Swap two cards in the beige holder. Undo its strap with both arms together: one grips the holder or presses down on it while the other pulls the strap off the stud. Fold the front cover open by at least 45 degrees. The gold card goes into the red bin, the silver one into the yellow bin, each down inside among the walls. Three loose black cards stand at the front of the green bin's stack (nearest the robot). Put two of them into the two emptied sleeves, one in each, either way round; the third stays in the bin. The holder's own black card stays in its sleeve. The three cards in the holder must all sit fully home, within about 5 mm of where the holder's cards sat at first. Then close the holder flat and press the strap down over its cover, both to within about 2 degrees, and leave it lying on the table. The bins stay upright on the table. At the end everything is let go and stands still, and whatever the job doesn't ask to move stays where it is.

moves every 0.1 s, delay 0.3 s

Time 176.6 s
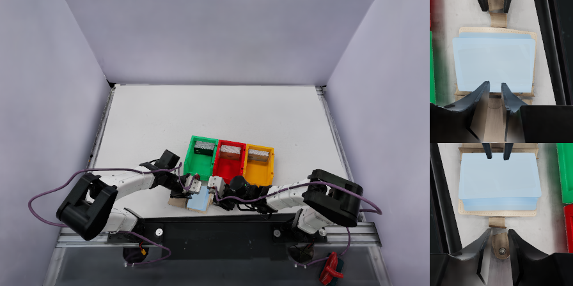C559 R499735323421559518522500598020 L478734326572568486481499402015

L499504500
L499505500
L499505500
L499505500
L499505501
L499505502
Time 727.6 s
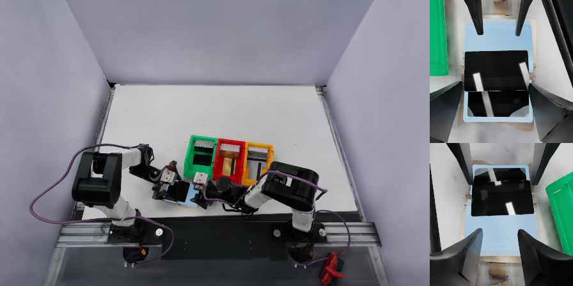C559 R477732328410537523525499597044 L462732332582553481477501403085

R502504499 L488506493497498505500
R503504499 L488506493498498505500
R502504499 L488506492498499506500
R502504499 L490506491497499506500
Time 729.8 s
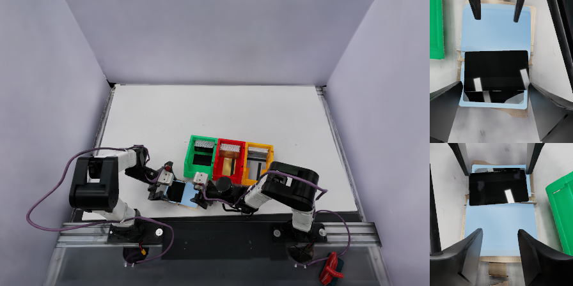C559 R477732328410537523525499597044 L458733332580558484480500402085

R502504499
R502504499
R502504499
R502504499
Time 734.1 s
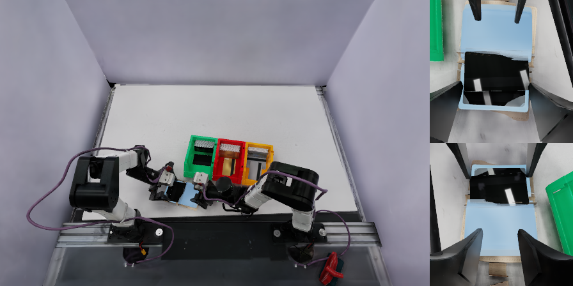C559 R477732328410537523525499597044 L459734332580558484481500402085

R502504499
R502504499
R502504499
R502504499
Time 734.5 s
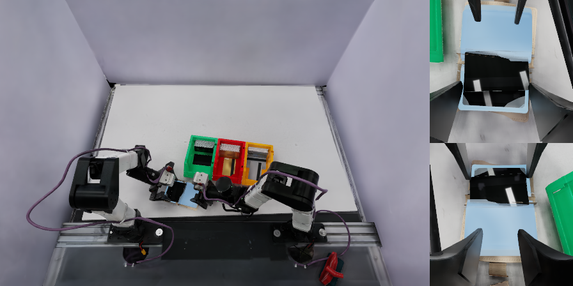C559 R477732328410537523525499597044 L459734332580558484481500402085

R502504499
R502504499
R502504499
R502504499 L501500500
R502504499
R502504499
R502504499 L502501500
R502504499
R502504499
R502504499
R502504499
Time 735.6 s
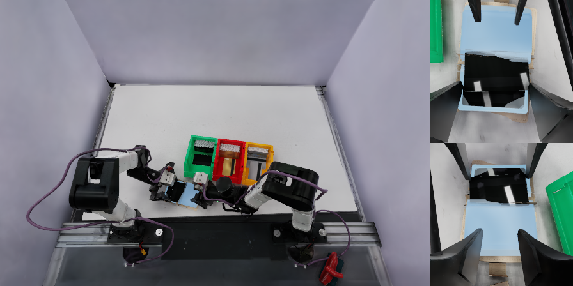C559 R477733328410537523525499597044 L459734332580558484481500402085

R502504499
R502504499
R502504499
R502504499
R502504499
R502504499
R502504499 L501500500
R502504499
R502504499
R502504499 L501500500
R502504499
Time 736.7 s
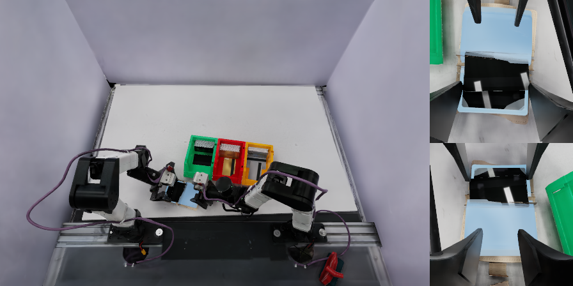C559 R477732328410537523525499597044 L460734332580558484481500402085

R502504499 L501500500
R502504499
R502504499 L501500500
R502504499
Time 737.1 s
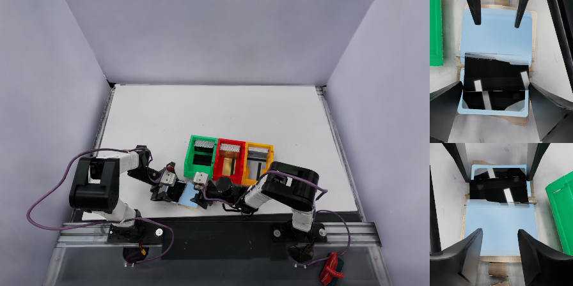C559 R477732328410537523525499597044 L460734331580558484481500402085

R502504499
R502504499
R502504499
R502504499
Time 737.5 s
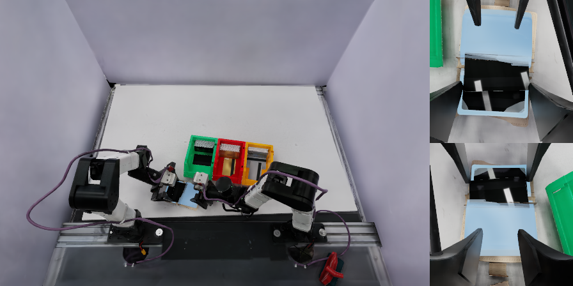C559 R477732328410537523525499597044 L461734331580558484481500402085

R502504499
R502504499
R502504499
R502504499
R502504499 L501500500
R502504499
R502504499 L502500500
R502504499 L502500500500501500500
R502504499 L503501500
R502504499 L503501500500502499500
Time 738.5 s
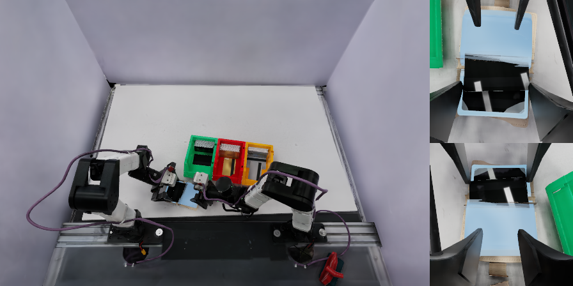C559 R477732328410537523525499597044 L461734331580558484481500402085

R502504499 L503501500
R502504499 L503501500
R502504499 L503501500
R502504499 L504501500499502499500
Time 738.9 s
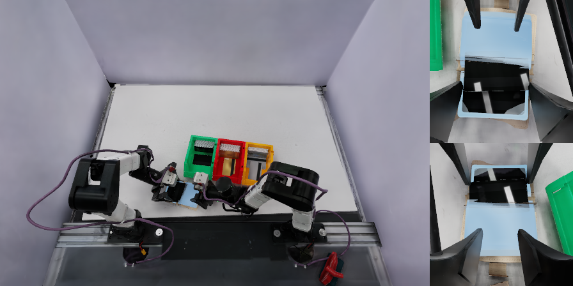C559 R477732328410537524525499597044 L461734331580558484481500402085

R502504499 L504501500
R502504499 L504501500
R502504499 L504501501499502499500
R502504499 L503501501
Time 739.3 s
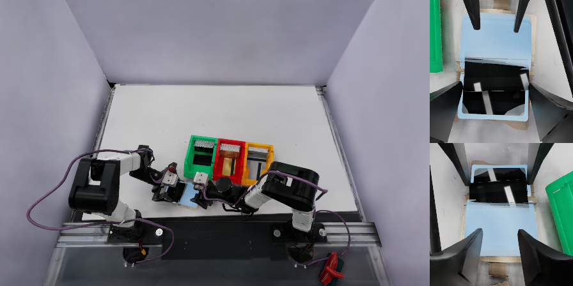C559 R477732328410537524525499597044 L462734331580558483480500402085

R502504499 L503501501
R502504499 L502501502
R502504499 L502501502
R502504499 L502501502
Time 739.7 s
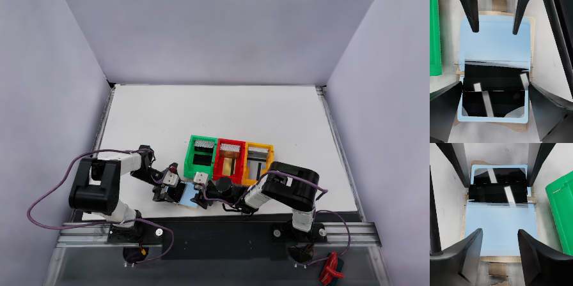C559 R477732328410537524525499597044 L463734331580558483479500402085

R502504499 L501500502
R502504499
R502504499
R502504499 L499499502
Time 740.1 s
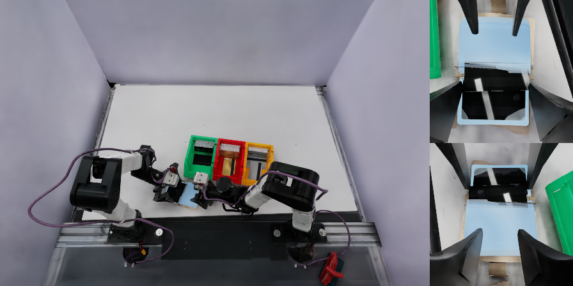C559 R477732328410537524525499597044 L463734331580557481478499403085

R502504499
R502504499
R502504499
R502504499
R502504499
R502504499
R502504499 L500500500
R502504499
R502504499 L501500500
R502504499
R502504499 L501500501
R502504499
R502504499 L502500502
R502504499 L502500502
R502504499 L502500502
R502504499 L502501502
R502504499 L502501502
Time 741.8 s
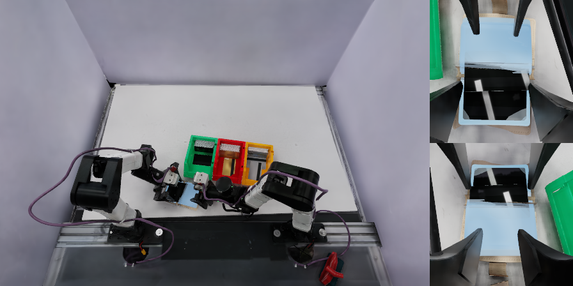C559 R477732328410537524525500597044 L464734331580557481477499403085

R502504499 L502501502
R502504499 L501501502
R502504499 L501501502
R502504499
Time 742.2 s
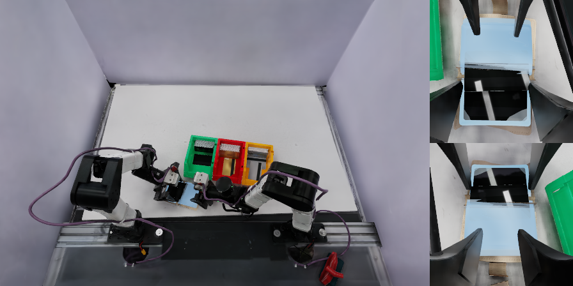C559 R477732328410537524525500597044 L464734331580557481477499403085

R502504499
R502504499
R502504499
R501504499 L501500500
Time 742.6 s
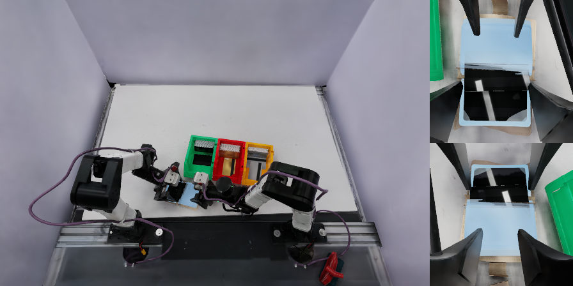C559 R478732329410537524526500597044 L464734331580557481478499403085

R501504499 L501500499500501499500
R501504499
R502504499 L501500498
R501504499 L502500498
R501504499 L502500497
R501504499 L503500497
R501504499 L503500496
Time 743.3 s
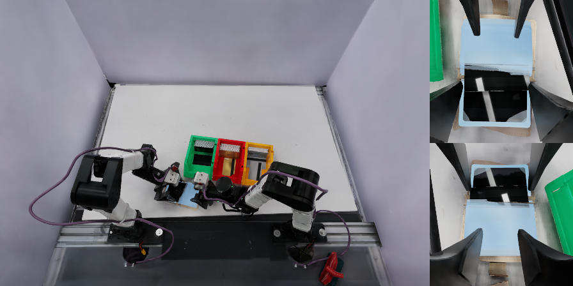C559 R478732329410537524526500597044 L464734331580557481477498403085

R501504499 L504500496
R501504499 L504500496
R501504498 L504500495
R501504498 L504500495
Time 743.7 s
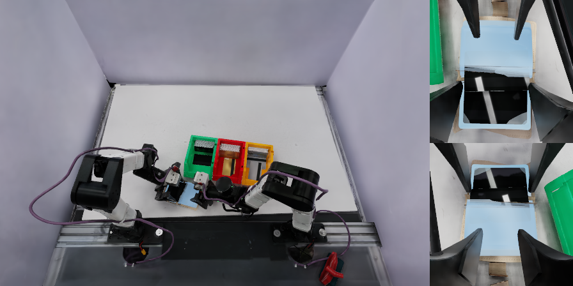C559 R478732329410537524526500597044 L465734331580557480477499403085

R501504498 L504499495
R501504498 L505499495
R501504498 L505499494
R501504498 L505499494
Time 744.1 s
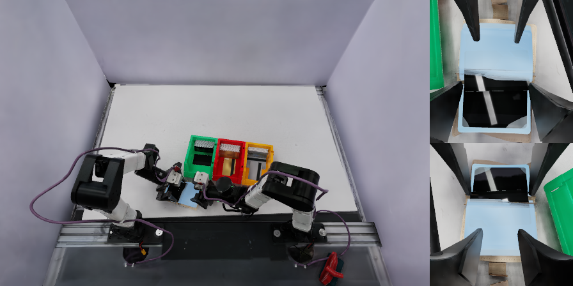C559 R478732329410537525526500596044 L466734331580557480476498403085

R501504498 L505499494
R501504498 L505499494
R501504498 L504499494
R500504497 L502499494
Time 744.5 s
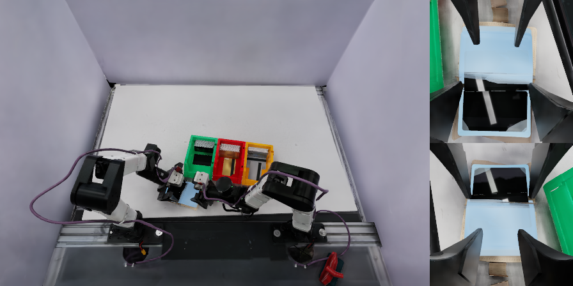C559 R478732329410537525527500596044 L467734331580557480477498403085

R500504497 L501499495
R500504497 L501499495
R500504497 L501499495
R500504497 L501499495
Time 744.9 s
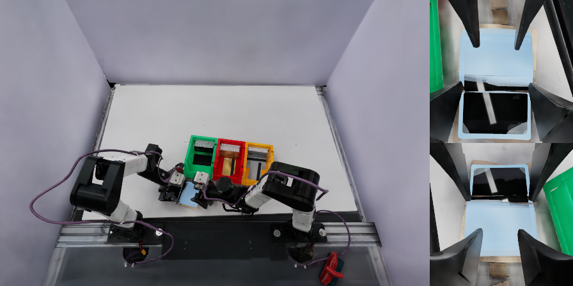C559 R478732329411537525527500596044 L468735331580557480477498403085

R500504497 L501499495
R500504497 L501499496
R500504497 L500499496
R500504497 L500499496
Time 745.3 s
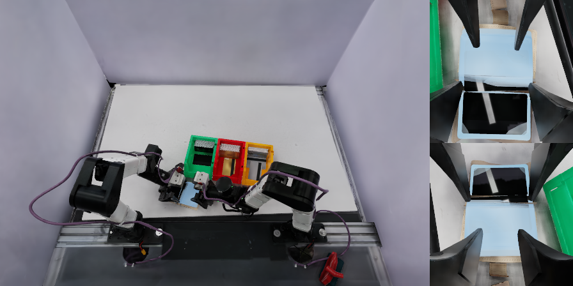C559 R478732329411537525527500596044 L468735331580557481478499402085

R500503497 L501499497
R500504497 L500499497
R500504497 L500499497
R500504497 L500499497
R500504497 L500499497
R500504497 L500499497
R500504498 L500499497
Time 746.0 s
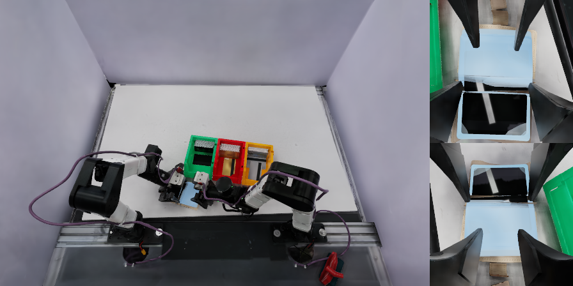C559 R478733329411537525527500596044 L468735331580557481478499402085

R500504497 L500499498
R500504497 L500499498
R500504498 L500499498
R500504498
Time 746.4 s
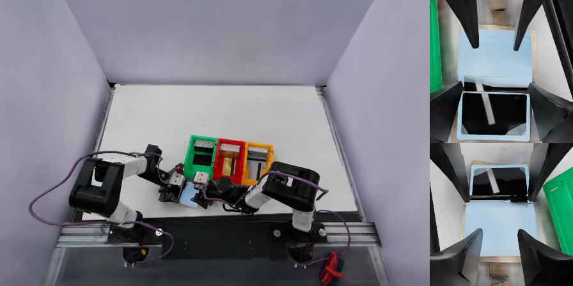C559 R478732329411537525527500596044 L468735330580557481477500403085

R500504497
R500504497
R500504497 L501499500
R500504498
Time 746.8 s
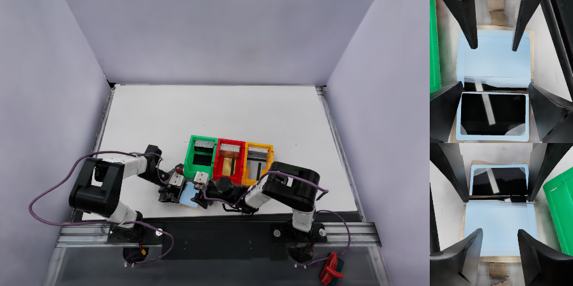C559 R478732329411537525527500596044 L468734330580557481477500403085

R500504497 L501500500
R500504497 L502500501
R500504497 L502500501
R500504497 L503500501
R500504498 L503500500
R500504498 L504500501
R500504498 L504500501
R500504498 L504500502
R501504498 L503500503
R501504499 L502501503
R500504499 L502501503
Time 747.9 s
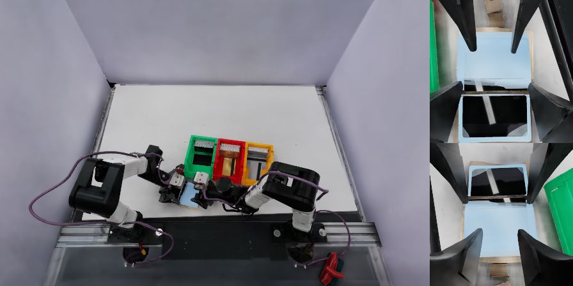C559 R478732329410537525526500596044 L469734329580556480476499403085

R500504498 L502501503
R501504498 L502500503
R501504499 L501500503
R501504499 L500500503
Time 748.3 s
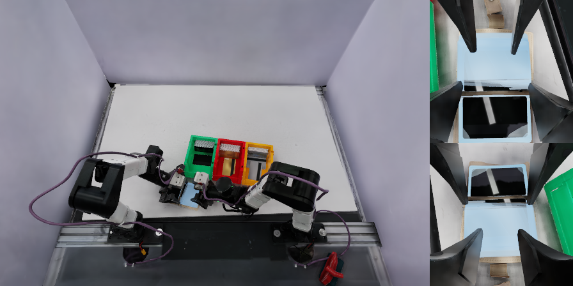C559 R478732329410537524526500596044 L470734329580556480476499403085

R500504498 L500500503
R500504498 L500500503
R500504499 L499500503
R500504498 L499500503
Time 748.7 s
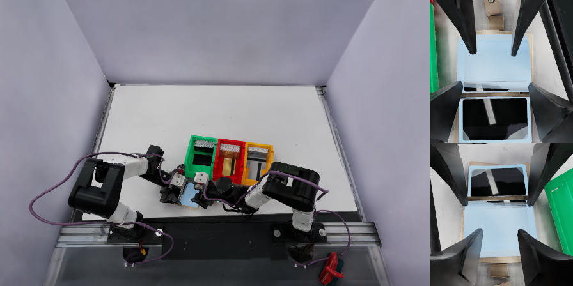C559 R478732329410537524526500596044 L470734329580556480476499403085

R500504498 L499500503
R500504498 L499500503
R501504499 L500500503
R500504498 L500500502
R501504498
R501504499
R500504498
R501504498
R500504498 L500500501
R501504498 L501501501
R501504499
R500504499
R501504498 L501501501
R501504498 L501501500
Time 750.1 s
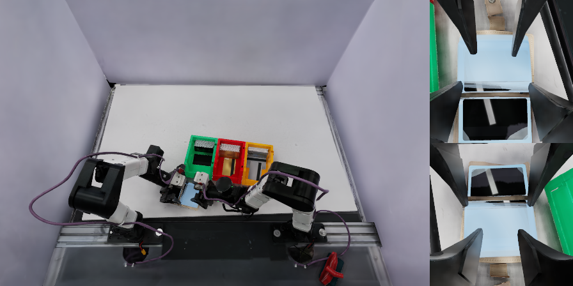C559 R478732329410537525526500596044 L470734329580556480477498403085

R501504499 L502501500
R501504498 L502501499
R501504498 L501501499
R500504498
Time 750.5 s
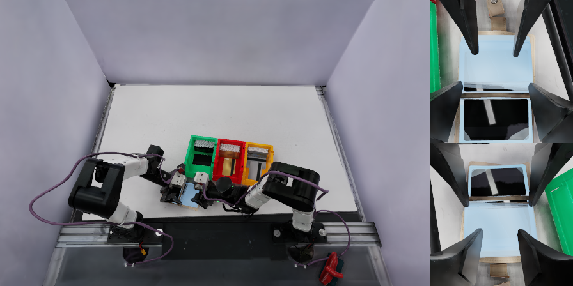C559 R478732329410537525526500596044 L470734330580556480477498403085

R500504498
R500504498
R501504498
R500504498
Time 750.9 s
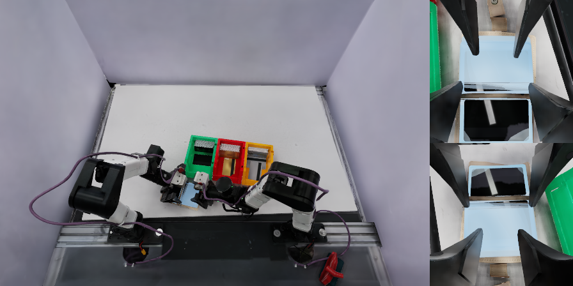C559 R478732329410537525527500596044 L470734330580556480478498403085

R500504498
R500504498
R500504498
R500504498
R500504498
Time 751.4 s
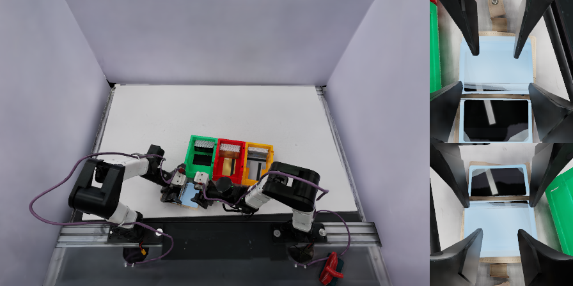C559 R478732329410537525527500596044 L471734330580556481478499403085

R500504498 L499501498500501500514
R500504498
R500504498
R500504498
R500504498
R500504498
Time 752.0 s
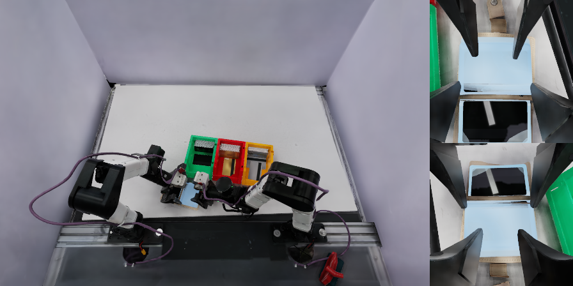C559 R478732329411537525527500596044 L471734330581556480477499403090

R500503498
R500503498
R500503499 L498501500
R500503498 L497501500
